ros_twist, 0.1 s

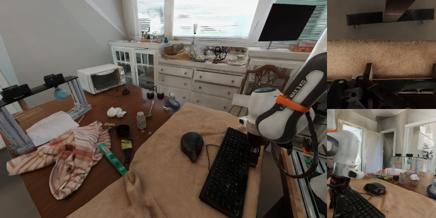R 252 -37 12, -20 2 -98, 5 100 1, 88. Camera 396 524 544, 45 -72 -53, -85 -53 0

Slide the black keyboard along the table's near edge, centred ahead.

twist: {linear: {x: 0.011, y: -0.006, z: 0.004}, angular: {x: 0.00, y: 0.00, z: 0.00}}
gripper: {position: 0.088}
